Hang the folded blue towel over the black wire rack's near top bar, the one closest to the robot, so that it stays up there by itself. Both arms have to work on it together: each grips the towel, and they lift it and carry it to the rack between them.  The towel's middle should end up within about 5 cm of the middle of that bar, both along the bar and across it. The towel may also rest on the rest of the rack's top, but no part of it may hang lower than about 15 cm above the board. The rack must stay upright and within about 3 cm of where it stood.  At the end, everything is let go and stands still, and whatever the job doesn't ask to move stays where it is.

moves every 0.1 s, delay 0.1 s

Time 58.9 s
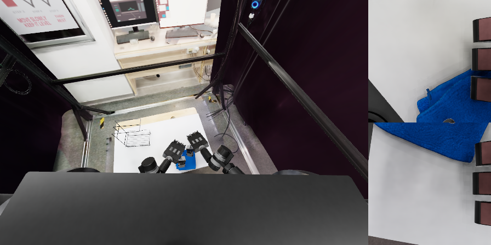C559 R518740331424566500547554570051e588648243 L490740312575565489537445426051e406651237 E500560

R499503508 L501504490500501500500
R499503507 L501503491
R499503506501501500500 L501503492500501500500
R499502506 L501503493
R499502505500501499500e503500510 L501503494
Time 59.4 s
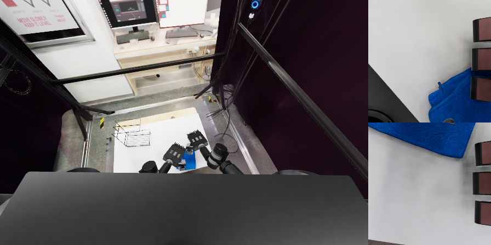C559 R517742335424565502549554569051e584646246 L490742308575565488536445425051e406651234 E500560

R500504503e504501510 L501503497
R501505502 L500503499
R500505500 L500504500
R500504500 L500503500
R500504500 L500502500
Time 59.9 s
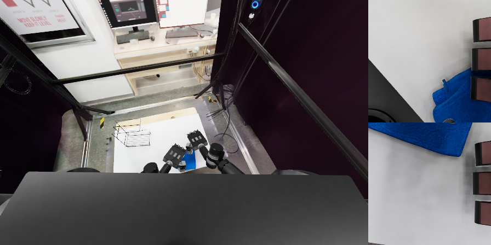C559 R517744336425566503550554568051e584646250 L490744306575565488536444425051e407651234 E500560

R500504500 L500503500
R500503500 L500502501
R500503501 L500502501
R500503501 L500502500
R500502500 L500502500
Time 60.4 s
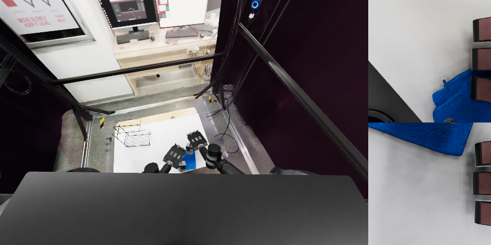C559 R517746336425566503550554568051e584646252 L490745306575565488536444425051e407651234 E500560

R500502500
R500503500e504501505 L500502500
R500503500e504501505 L500502500
R501502501 L500501501
R500502500 L501501501
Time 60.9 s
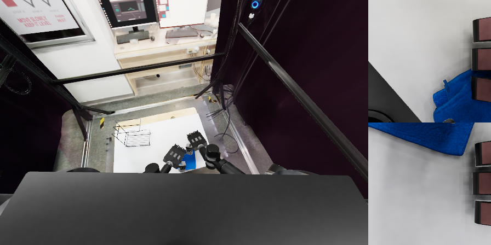C559 R517747336425566503550554568051e584646254 L490746306575565488536444425051e408651234 E500560

R500502500 L501502500
R500502500 L500502500
R500503500 L500502500
R500503500 L500502500
R500502501 L500502500
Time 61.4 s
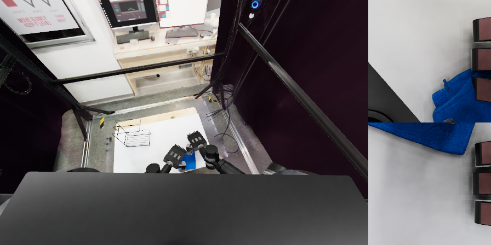C559 R517748336425566503550554568051e584645254 L491746306575565488536444425051e408651235 E500560

hold
hold
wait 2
R500500499 L500498500500501500500
R499500499500499501500 L500495500
L500495500500501499500
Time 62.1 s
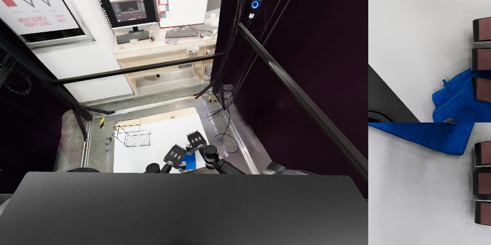C559 R517748336424566503549554568051e584645255 L491746306575565487535445425051e408651235 E500560

L501497500
R500500499 L502498500
L503498499
L503498499
R500501499 L503500500
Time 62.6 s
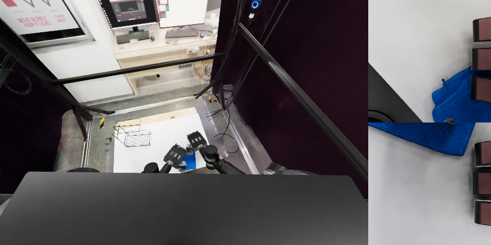C559 R517748336424565502549554568051e584645255 L491744306575565487535445424051e407651235 E500560

L503501500
L503502500
L502501500
R500500500 L500500500 B500500500
L500500500
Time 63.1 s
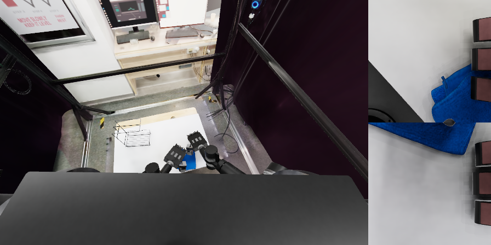C559 R517748336424565502549554568051e584646255 L492745306575565487535444424051e408651235 E500560

R500499499 L501501500
R501499499 L500501501
hold
hold
hold
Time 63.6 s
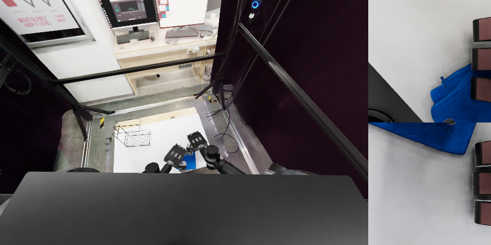C559 R518748336424565502549554568051e585646254 L492745306575565487534444424051e408651235 E500560

hold
R501501499 L499501500
R502501499 L499502500
L499503500
R502500500 L500503500500499500500
L500502500
L500502500
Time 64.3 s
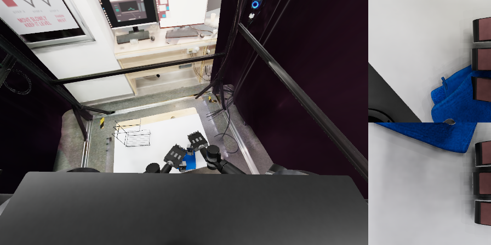C559 R518748335424565502549554569051e586646253 L492746306575565487535444425051e408651235 E500560

R500501499 L500503500
L500502500
R501501499 L500502500
L500503500
L500502500
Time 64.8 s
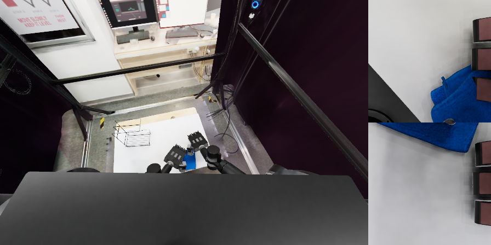C559 R519748335424565502548554569051e586646253 L492747306575565487535444425051e409651236 E500560

hold
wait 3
R501501495500501499500 L500502499
R501501491 L500503499499500501500
R501498492
R502496494
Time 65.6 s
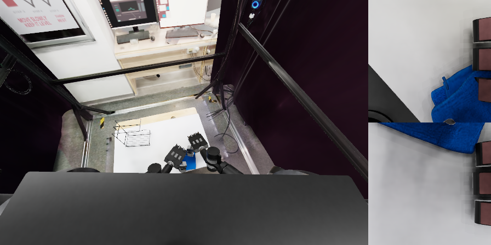C559 R519748333425566503550554568051e586647251 L492748306575565487535444425051e410651236 E500560

R502494494
R502491494
R501495496
R500496496
R501494494
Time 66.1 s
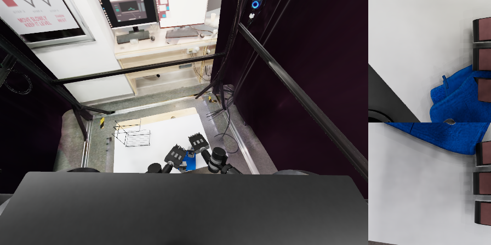C559 R520745330425566503550554568051e589648245 L492748306575565487535444425051e410651236 E500560

R501494494
R501495495e509503498
R501495495e509503499
R501496496
R500497496
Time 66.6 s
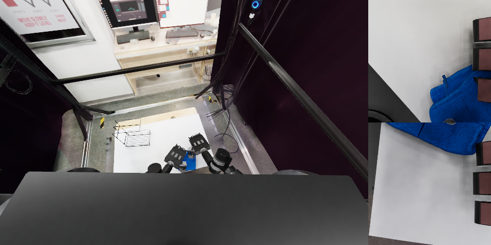C559 R520741327425566503550554568051e593650242 L492748306575565487535444425051e410651236 E500560

R500497496
R501498496
R501498496
R500498497
R500499497
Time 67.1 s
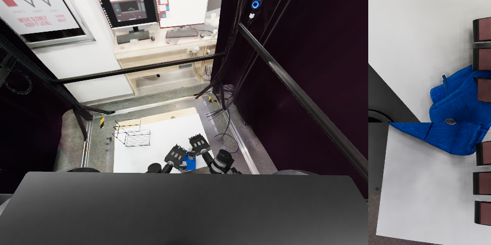C559 R520740325425566503550554568051e594650239 L492748306575565487535444425051e410651236 E500560

R501499497
R501499498
R500499498
R500499498
hold
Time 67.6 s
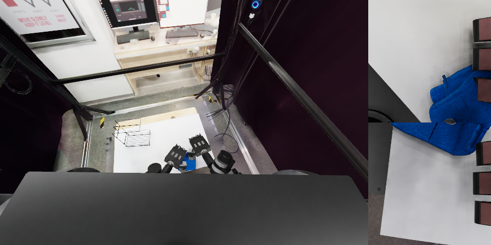C559 R521739324425566503550554568051e595650238 L492748306575565487535444425051e410651236 E500560

R500500498
R500500497
R500500498
R500499498
R500499498
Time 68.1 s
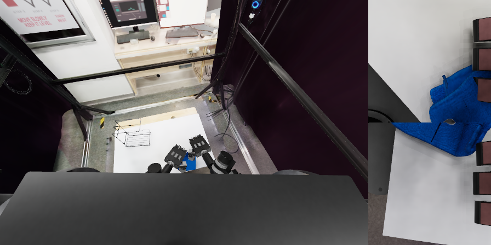C559 R521738323425566503550554568051e595650237 L492748306575565487535444425051e410651236 E500560

R500500498
R500500497
R501500497
Re504501502
hold
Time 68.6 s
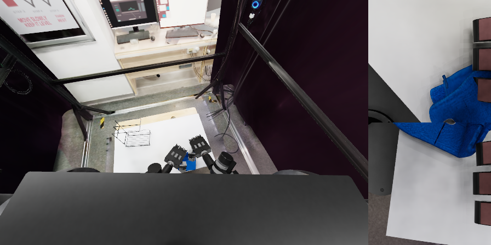C559 R521738322425566503550554568051e595651236 L492748306575565487535444425051e410651236 E500560

hold
hold
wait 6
R500500498
R500499497 L500500500501500499500
R500500498 L499494500
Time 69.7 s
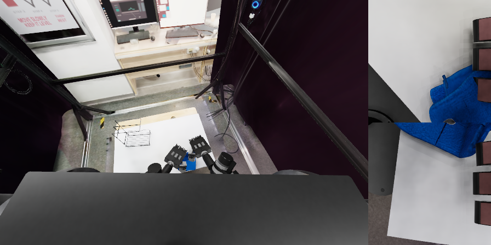C559 R521738321425566503550554568051e596651236 L492747306575565487535444425051e409651236 E500560

L498489500
L498491499
L498490501
L498489502
L498488502
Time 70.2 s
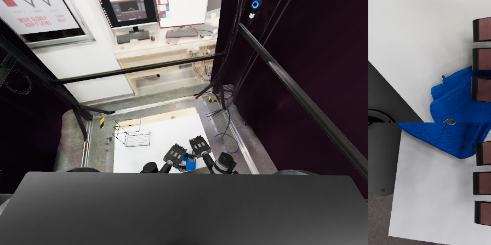C559 R521738321425566503550554568051e596651236 L491742307575565487535445424051e406651234 E500560

L497488502
L498489506
L498491509
L498491510
L498491510
